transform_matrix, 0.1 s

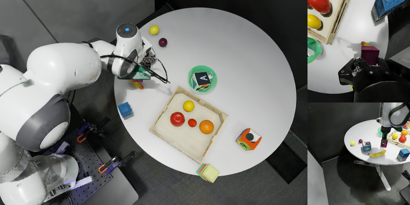R 549 147 129, 2 0 -100, -76 65 -2, 45. Camera 340 -255 1063, 18 24 -95, 78 -63 -1
matrix: -0.652 -0.758 0.019 0.549 -0.758 0.652 -0.005 0.147 -0.009 -0.017 -1.000 0.129; gripper: 0.045

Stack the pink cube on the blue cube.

matrix: -0.550 -0.835 0.001 0.497 -0.835 0.550 0.006 0.121 -0.006 0.002 -1.000 0.156; gripper: 0.004
